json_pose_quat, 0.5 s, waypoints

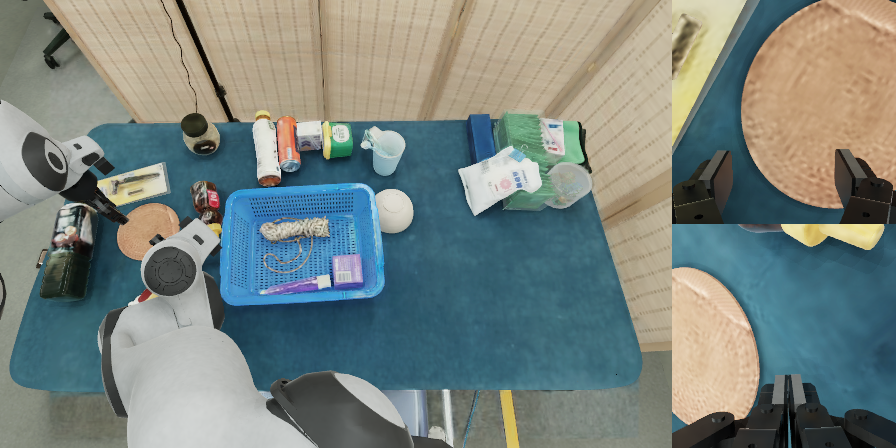R 430 385 63, 30 43 -85, -48 -70 -52, 1. L 522 565 64, -8 -11 -99, -58 -81 14, 55. Camera 228 -14 834, 38 5 -92, 10 -99 -1
{"right": {"position": [0.430, 0.385, 0.063], "rotation": [0.260, -0.919, 0.284, -0.082], "gripper": 0.001}, "left": {"position": [0.522, 0.565, 0.064], "rotation": [0.067, 0.950, -0.305, -0.023], "gripper": 0.055}}

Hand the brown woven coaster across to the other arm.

{"right": {"position": [0.432, 0.395, 0.054], "rotation": [0.260, -0.916, 0.295, -0.086], "gripper": 0.000}, "left": {"rotation": [0.067, 0.949, -0.306, -0.023]}}
